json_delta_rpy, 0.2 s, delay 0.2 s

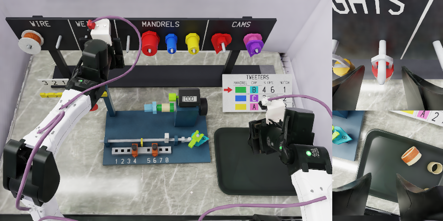R 268 -305 191, 62 17 -76, 27 -96 1, 47. L 563 173 250, 95 0 -30, 0 -100 0, 70. Camera -24 5 951, 46 -3 -89, -2 -100 3

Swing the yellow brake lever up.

{"right": {"grip": 0.53}, "left": {"position": {"x": 0.2, "y": -0.4, "z": 0.8}, "grip": 0.87}}
